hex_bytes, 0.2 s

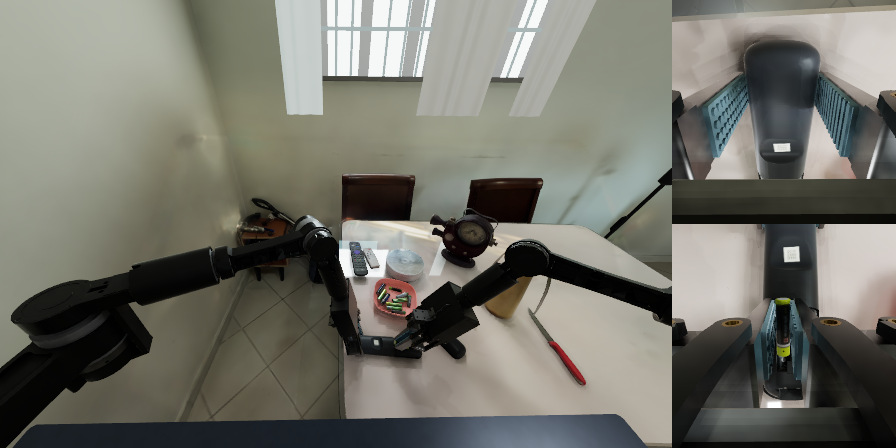R 174 575 295, -48 88 3, 7 0 100, 9. L 66 605 310, 26 97 -2, 6 0 100, 46. Base. Camera 623, 0 57 82, 100 -1 0

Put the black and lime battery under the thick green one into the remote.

7D28067FA800800800EA9800800800800800800A52800800800
